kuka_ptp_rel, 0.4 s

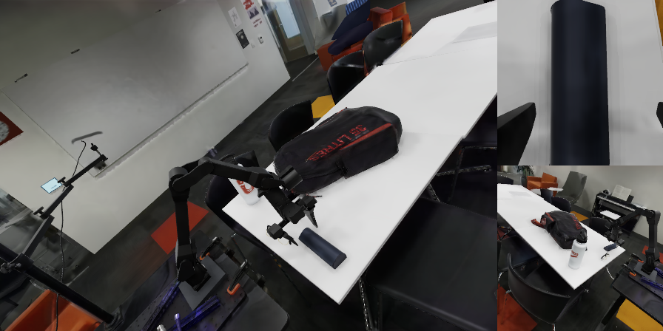R joints -19 122 71 -35 25 81, 332 -189 77, -8 -42 -90, -98 19 0, 86. Camera 69 -692 690, 36 82 -45, 67 -56 -48

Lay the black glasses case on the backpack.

PTP_REL {A1 3.46, A2 9.58, A3 1.63, A4 6.85, A5 0.26, A6 2.80}
GRIP(85.6)
